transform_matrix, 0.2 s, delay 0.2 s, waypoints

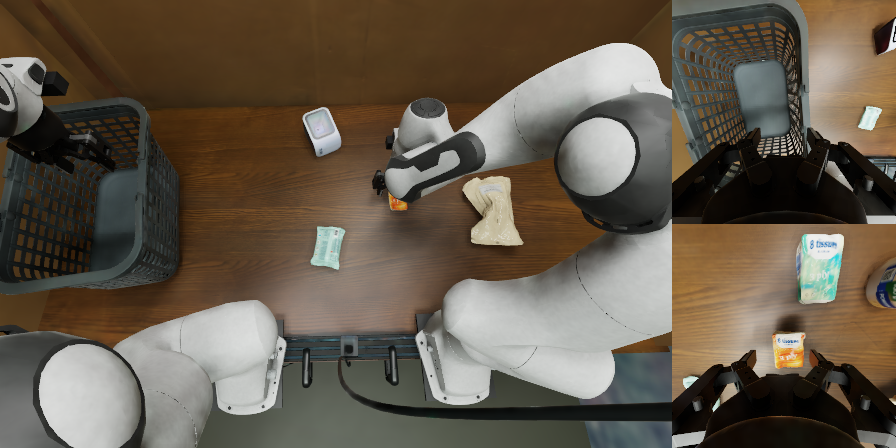R 401 -151 49, -11 3 -99, -2 -100 -3, 84. L 339 503 355, -1 0 -100, 0 -100 0, 72. Camera 7 38 907, 33 -1 -94, -4 -100 0
right matrix: 0.994 -0.016 -0.107 0.401 -0.012 -0.999 0.035 -0.151 -0.107 -0.033 -0.994 0.049; gripper: 0.084
left matrix: 1.000 0.002 -0.007 0.339 0.002 -1.000 -0.002 0.503 -0.007 0.002 -1.000 0.355; gripper: 0.072

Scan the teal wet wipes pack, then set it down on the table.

right matrix: 0.986 -0.075 -0.149 0.344 -0.074 -0.997 0.014 -0.069 -0.150 -0.002 -0.989 0.119; gripper: 0.085
left matrix: 1.000 0.000 -0.002 0.340 0.000 -1.000 -0.004 0.503 -0.002 0.004 -1.000 0.355
